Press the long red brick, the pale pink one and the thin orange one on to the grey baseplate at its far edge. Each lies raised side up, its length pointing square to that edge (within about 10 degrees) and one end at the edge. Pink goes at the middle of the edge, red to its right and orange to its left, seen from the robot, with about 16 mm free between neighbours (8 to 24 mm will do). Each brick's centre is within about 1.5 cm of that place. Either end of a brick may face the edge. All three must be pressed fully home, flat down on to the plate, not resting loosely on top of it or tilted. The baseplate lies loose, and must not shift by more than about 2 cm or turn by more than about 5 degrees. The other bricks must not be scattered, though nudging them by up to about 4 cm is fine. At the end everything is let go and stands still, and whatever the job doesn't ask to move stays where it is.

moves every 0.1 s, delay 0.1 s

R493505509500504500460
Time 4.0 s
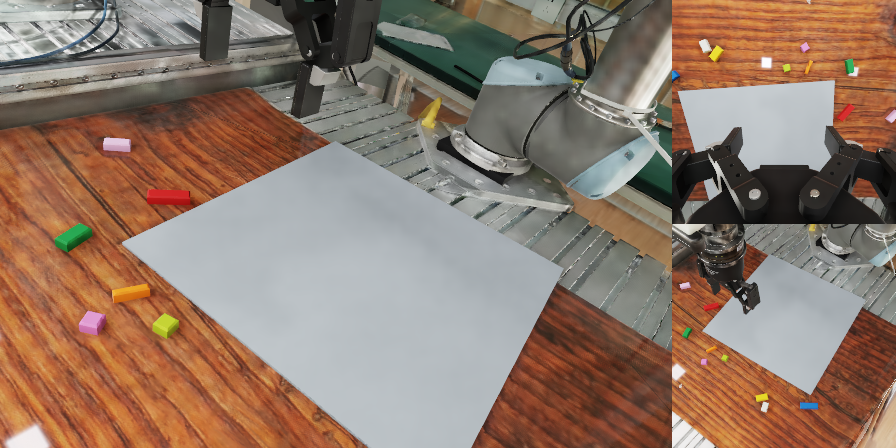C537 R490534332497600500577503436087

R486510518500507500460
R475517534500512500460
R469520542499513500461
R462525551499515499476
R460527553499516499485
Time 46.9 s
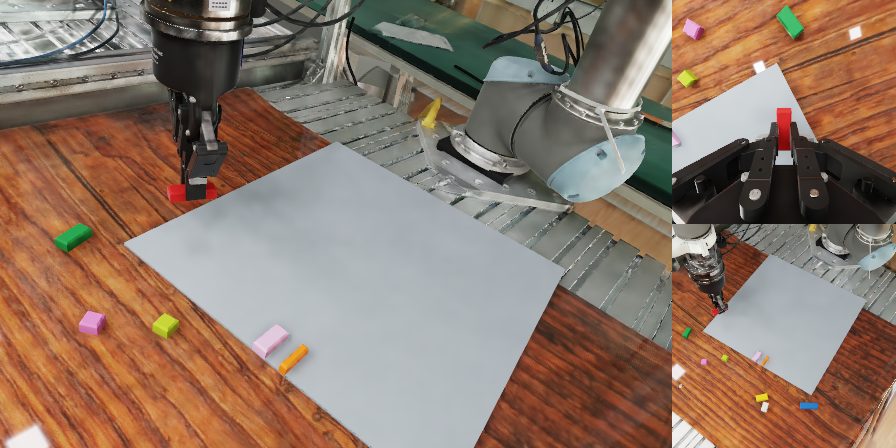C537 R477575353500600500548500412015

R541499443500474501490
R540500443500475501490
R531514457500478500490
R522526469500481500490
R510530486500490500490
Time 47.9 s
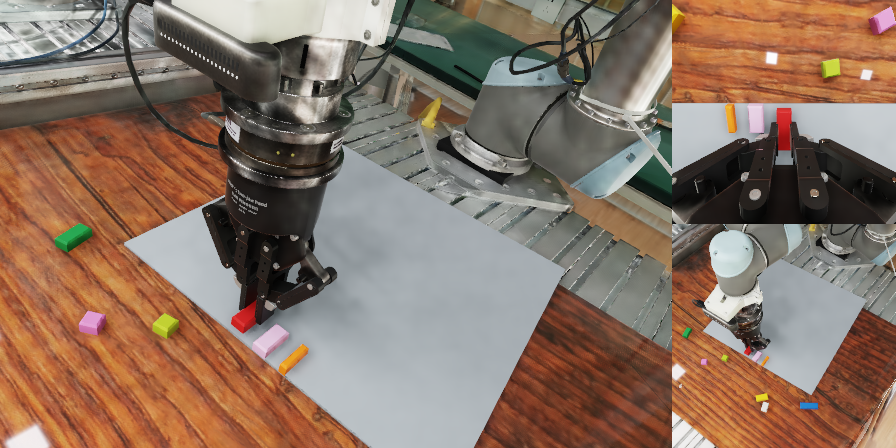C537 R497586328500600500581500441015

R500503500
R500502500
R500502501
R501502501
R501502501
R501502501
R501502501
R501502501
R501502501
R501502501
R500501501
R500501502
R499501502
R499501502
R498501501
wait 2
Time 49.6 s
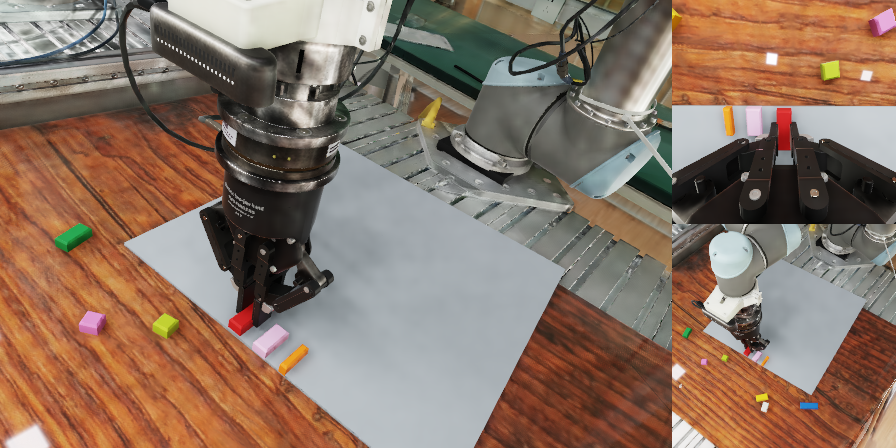C537 R496586327500600500581500441015

R499501501
R499501500
hold
R500501499
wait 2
R501501499
R502501499
R502501499
R503501500
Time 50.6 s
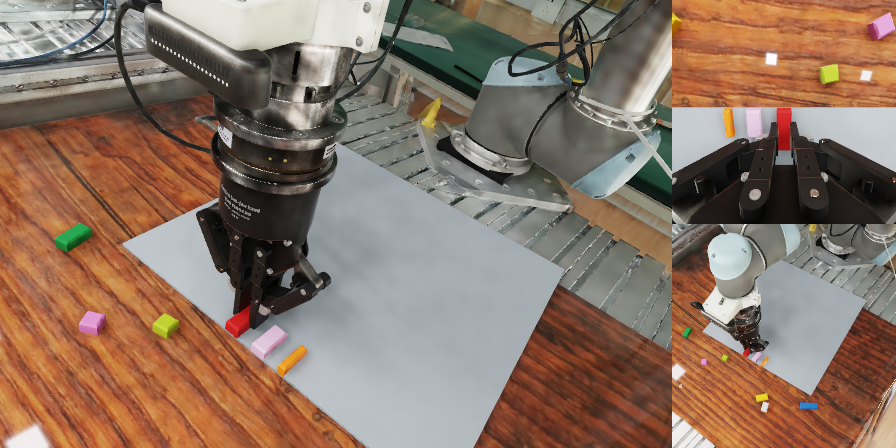C537 R496586327500600500581500441015

R503501500
R503501500
R502500501
hold
R501499502
hold
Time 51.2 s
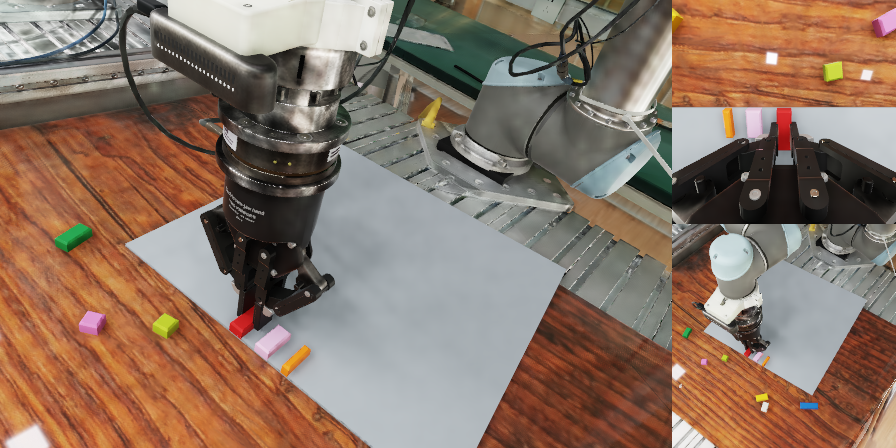C537 R497587327500600500581500441015

R500499502
hold
R499500502
R498500501
R497499501
R497499501
R497499500
R497500499
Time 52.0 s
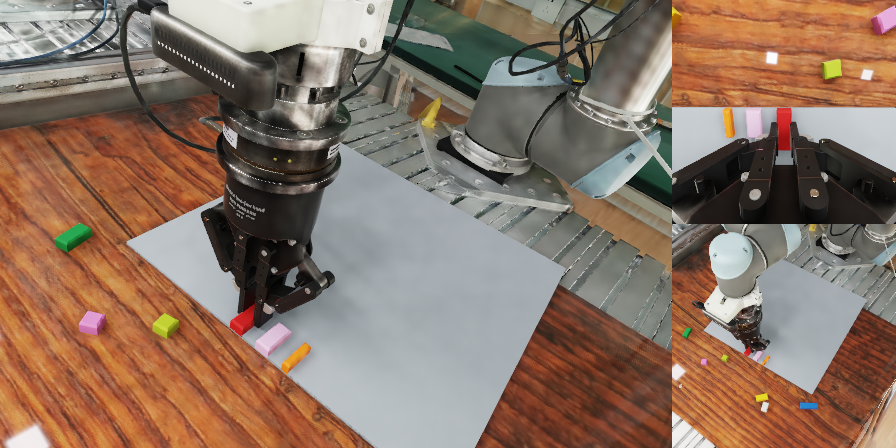C537 R497587327500600500581500441015

R497500499
R498500499
R499500499
R499500499
R500500499
R501499499
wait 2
R501500501
hold
R501500502
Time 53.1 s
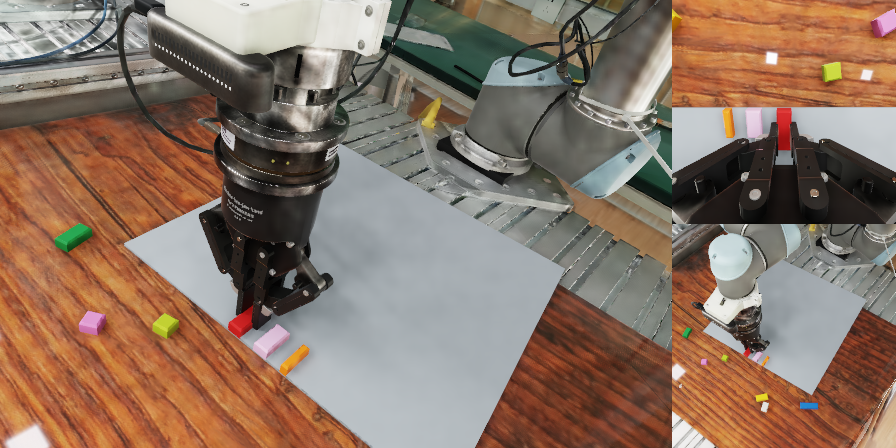C537 R497587327500600500581500441015

R499500501
hold
hold
R499500500
hold
R500500499
R500501500
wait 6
R500501500
R500502500
R500502500
R501502500
R501502501
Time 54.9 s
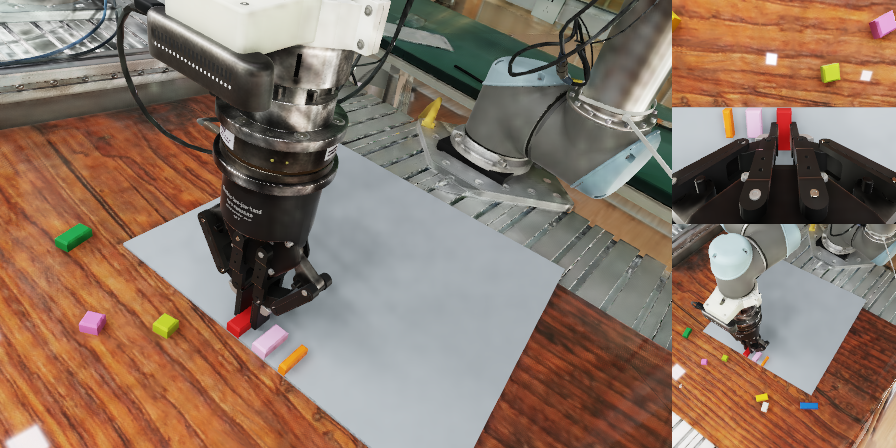C537 R496587327500600500581500441015

R501502501
R501502501
R501502501
R501502501
R502502501
R502502501
R501502501
R501502501
R502501501
R502499501
R502499501500500500514
R502499501500500500505
R501499500500500500505
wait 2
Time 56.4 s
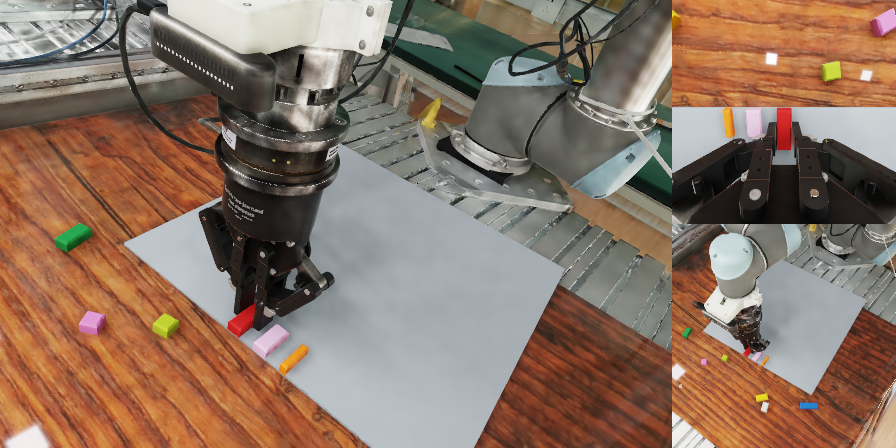C537 R497587327500600500581500441020

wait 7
R500499500
R500495500
R500491500
R499481500
R499474501
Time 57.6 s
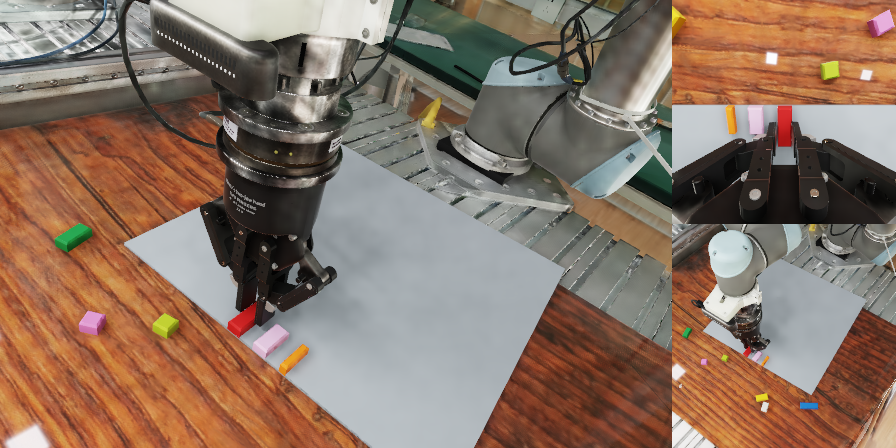C537 R497584327500600500581500441019

R500459506500500500540
R501450512500500500540
R502445520500500500540
R503449524500500500540
R503461522500500500540
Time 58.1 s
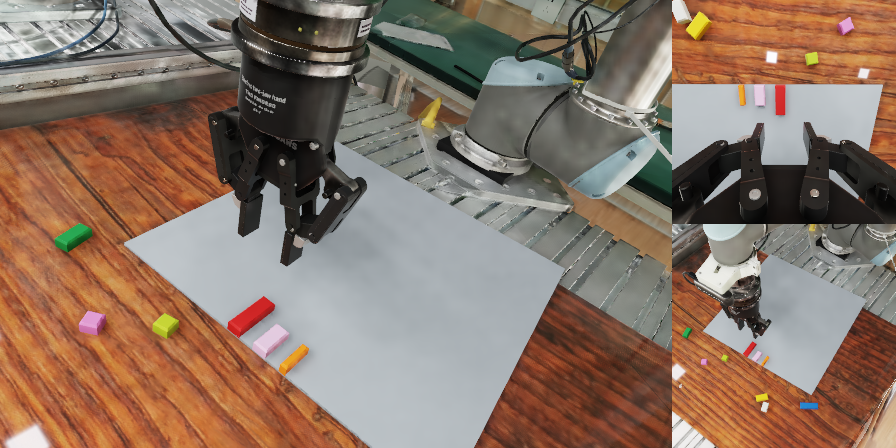C537 R498565332500600500581500441051

R502471518500500500529
R500487510500500500516
R499494505
hold
hold
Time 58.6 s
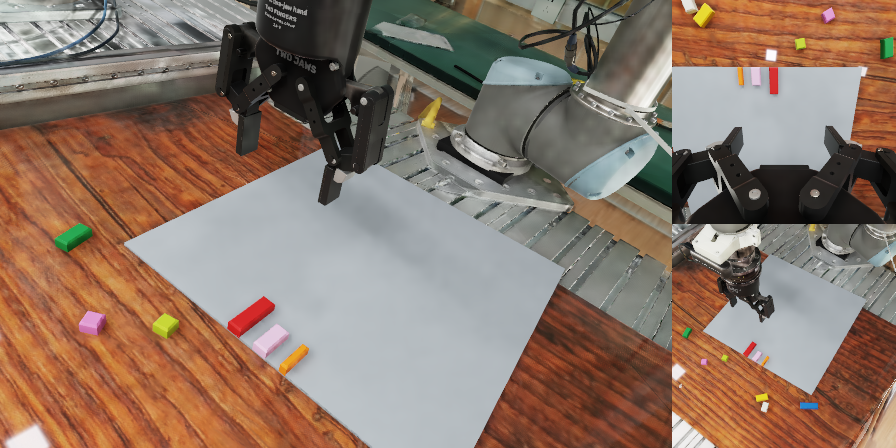C537 R498555338500600500581500441087

hold
hold
hold
hold
hold
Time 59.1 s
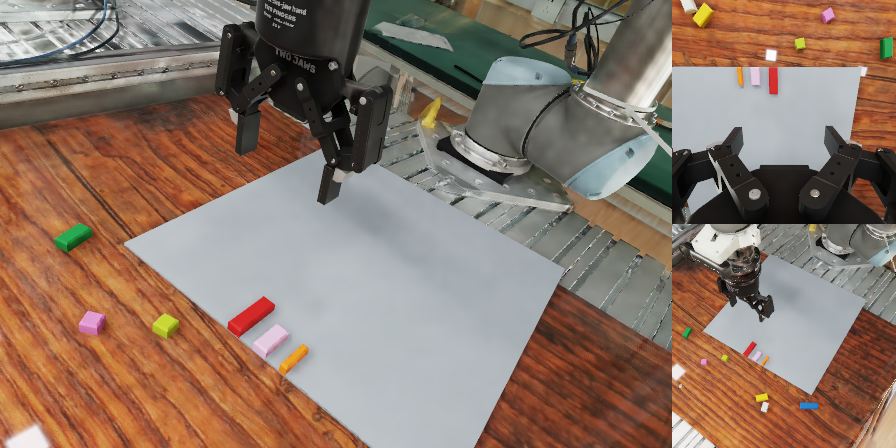C537 R498555338500600500581500441087

hold
hold
hold
hold
hold
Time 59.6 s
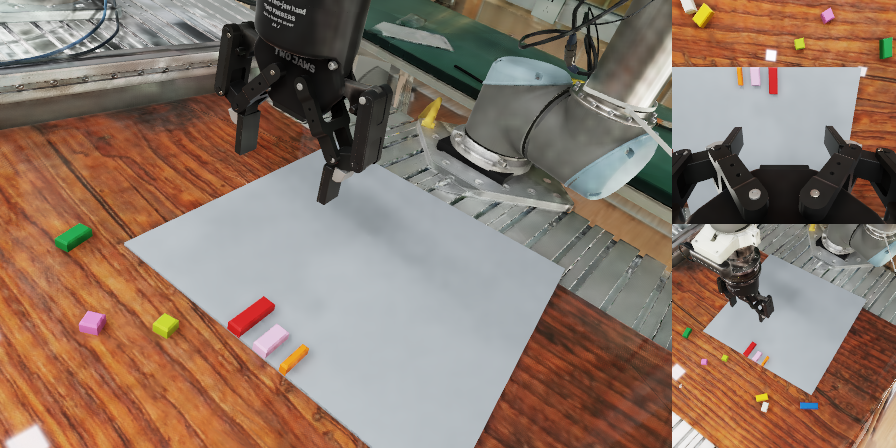C537 R498555338500600500581500441087

done
